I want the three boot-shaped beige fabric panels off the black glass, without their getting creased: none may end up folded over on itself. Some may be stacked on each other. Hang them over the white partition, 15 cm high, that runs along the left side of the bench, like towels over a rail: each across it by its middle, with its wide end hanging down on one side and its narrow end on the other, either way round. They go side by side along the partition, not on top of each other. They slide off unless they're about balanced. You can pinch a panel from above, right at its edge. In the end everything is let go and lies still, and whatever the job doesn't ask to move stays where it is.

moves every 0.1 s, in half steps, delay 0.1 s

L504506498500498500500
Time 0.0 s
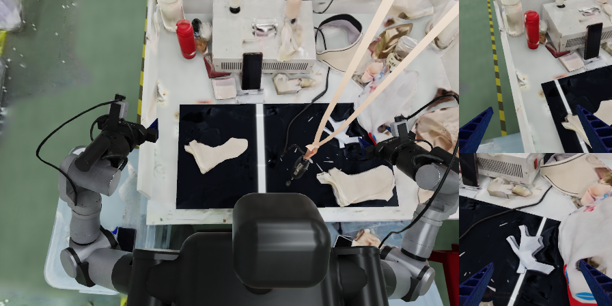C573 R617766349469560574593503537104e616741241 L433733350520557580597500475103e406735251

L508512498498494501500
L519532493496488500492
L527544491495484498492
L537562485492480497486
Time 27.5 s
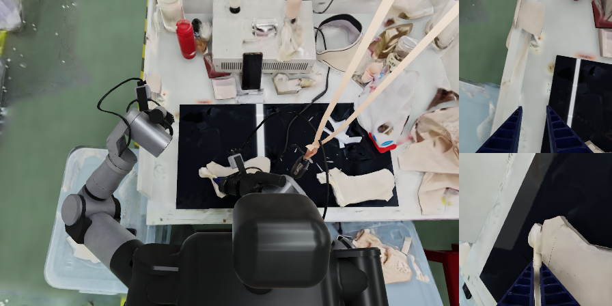C573 R483798319429561536570555545009e578758248 L439755356488584553598500522031e410721277

R497506506e515494528
Re518494522
hold
hold
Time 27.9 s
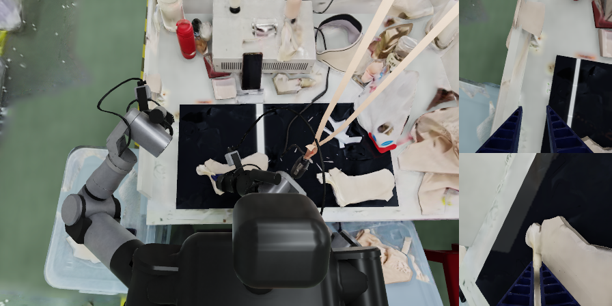C573 R482799320430562536571554546009e578758252 L439755356488584553598500522031e410721277

hold
hold
hold
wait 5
R500500500500500500520
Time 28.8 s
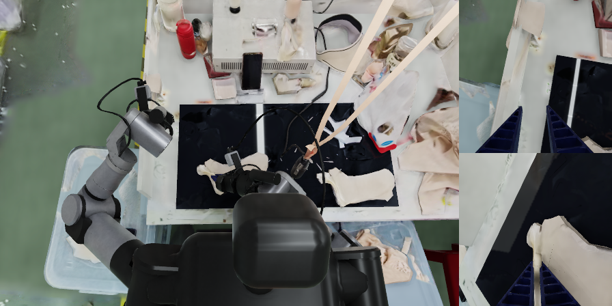C573 R482799320430562536571554546009e578758252 L439755356488584553598500522031e410721277

R500500500500500500520
R500500500500500500515
hold
hold
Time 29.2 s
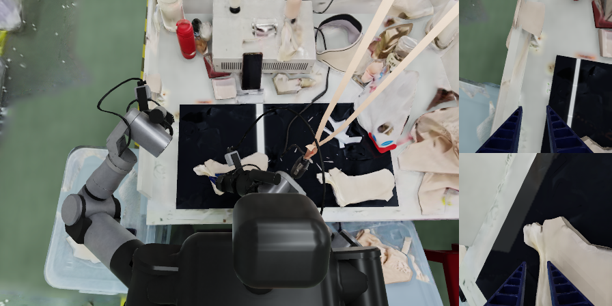C573 R482799320430562536571554546027e578758252 L439755356488584553598500522031e410721277

hold
hold
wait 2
R500500500500500500505
R500500500500500500505
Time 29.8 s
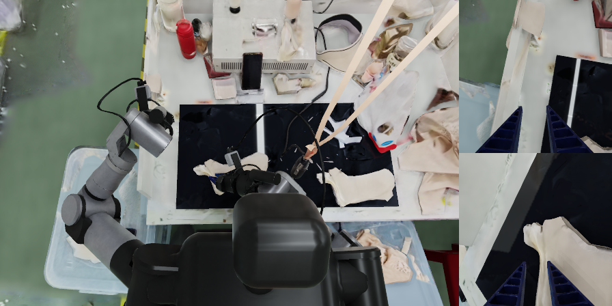C573 R482799320430562536571554546028e578758252 L439755356488584553598500522031e410721277

hold
hold
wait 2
R503494496
R503486492
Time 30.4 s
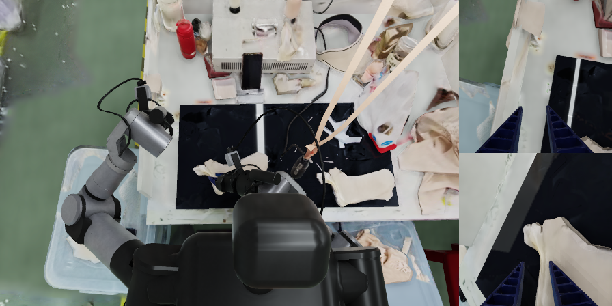C573 R482799320430562536571554546032e579757252 L439755356488584553598500522031e409721277

R507466478497496504500 Le483472498
R511452469498494505500e543490509 Le478464496
R521438462497496508500e555488501
R523428448498494510500
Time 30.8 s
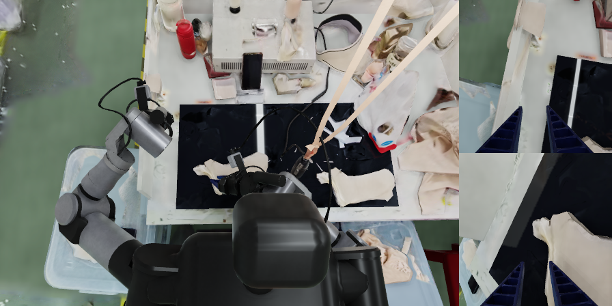C573 R484792315428560533568557546032e584756251 L439755356488584553598500522031e407717277

R531434439496496513500
R539442437495498516500 Le479460495
R547452435495502516500 Le478456496
R551456433495502516500 L496498500
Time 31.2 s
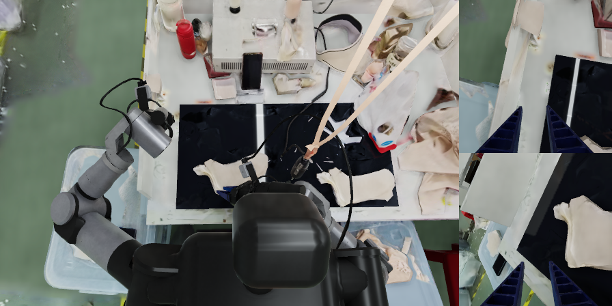C573 R491779302421554529561565546032e596753243 L439755356488584553598500522031e406714277

R557466432495502516500 L507506492499498498500
R564472437495504516500 L511512487
R571482441493506513500 L525526474497494499500e494482501
R575486445495508512500 L533542460495490498500e497486504
